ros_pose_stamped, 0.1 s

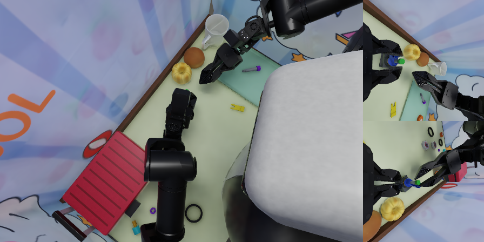R 315 -215 120, 28 74 -61, 94 -35 0, 0. L 337 -141 123, 29 -74 -60, -93 -36 0, 28. Camera 200 85 871, 12 -17 -98, -82 -58 0
right_pose: {position: {x: 0.3146, y: -0.2149, z: 0.1197}, orientation: {x: -0.739, y: -0.511, z: -0.361, w: 0.250}}
right_gripper: {position: 0.0000}
left_pose: {position: {x: 0.3368, y: -0.1405, z: 0.1226}, orientation: {x: 0.738, y: -0.507, z: 0.369, w: 0.251}}
left_gripper: {position: 0.0284}

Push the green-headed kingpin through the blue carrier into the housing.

right_pose: {position: {x: 0.3149, y: -0.2120, z: 0.1222}, orientation: {x: -0.738, y: -0.511, z: -0.362, w: 0.249}}
left_pose: {position: {x: 0.3273, y: -0.1218, z: 0.1369}, orientation: {x: 0.739, y: -0.499, z: 0.376, w: 0.250}}
left_gripper: {position: 0.0325}
